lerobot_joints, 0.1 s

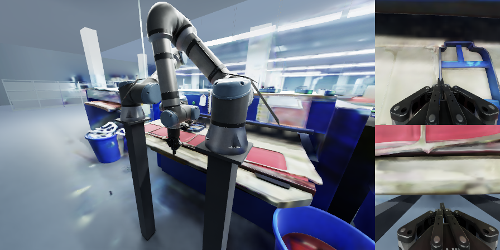R joints 7 -136 -144 10 90 96, 93 41 79, 0 0 -100, 0 -100 0, 1. L joints -79 -145 -124 22 88 6, 578 280 88, 41 4 -91, 9 -100 -1, 5. Camera -426 -461 488, 76 58 -30, 61 -79 0
{"right_j1.pos": 6.6, "right_j2.pos": -135.8, "right_j3.pos": -144.1, "right_j4.pos": 9.8, "right_j5.pos": 90.1, "right_j6.pos": 96.2, "right_grip.pos": 2, "left_j1.pos": -78.7, "left_j2.pos": -144.8, "left_j3.pos": -123.5, "left_j4.pos": 22.5, "left_j5.pos": 87.6, "left_j6.pos": 5.7, "left_grip.pos": 5}

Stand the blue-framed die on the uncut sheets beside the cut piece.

{"right_j1.pos": 6.6, "right_j2.pos": -135.8, "right_j3.pos": -144.1, "right_j4.pos": 9.8, "right_j5.pos": 90.1, "right_j6.pos": 96.2, "right_grip.pos": 1, "left_j1.pos": -78.7, "left_j2.pos": -141.1, "left_j3.pos": -124.8, "left_j4.pos": 19.8, "left_j5.pos": 87.5, "left_j6.pos": 5.7, "left_grip.pos": 0}
